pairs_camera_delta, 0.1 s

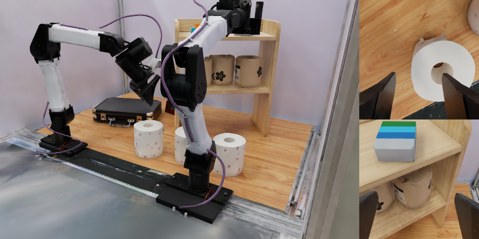R 227 -323 1001, 47 -34 82, 88 18 -43, 88. L -120 -75 1094, 54 59 59, 50 33 -80, 51. Camera 553, 0 -92 -38

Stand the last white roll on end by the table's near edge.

done
